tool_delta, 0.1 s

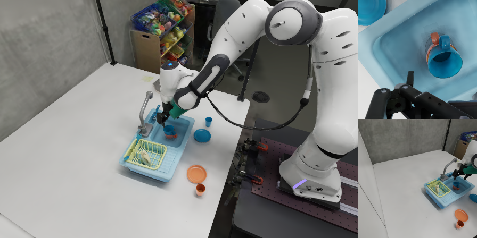R -44 760 679, -2 100 2, -76 0 -65, 88. Camera 907, 0 74 68, 100 0 0

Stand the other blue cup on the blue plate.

R499509507501505503499
